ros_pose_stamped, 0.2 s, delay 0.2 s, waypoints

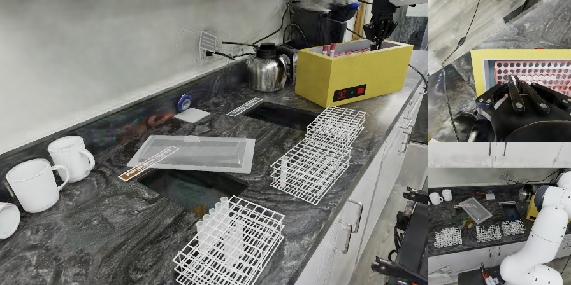R 512 -462 156, 0 0 -100, 37 93 0, 12. Camera 105 671 414, 66 -57 -49, -68 -73 -7
pose: {position: {x: 0.5116, y: -0.4621, z: 0.1562}, orientation: {x: -0.189, y: -0.982, z: 0.000, w: 0.002}}
gripper: {position: 0.0116}

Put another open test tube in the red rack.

pose: {position: {x: 0.5117, y: -0.4619, z: 0.1570}, orientation: {x: -0.182, y: -0.983, z: 0.001, w: 0.001}}
gripper: {position: 0.0267}
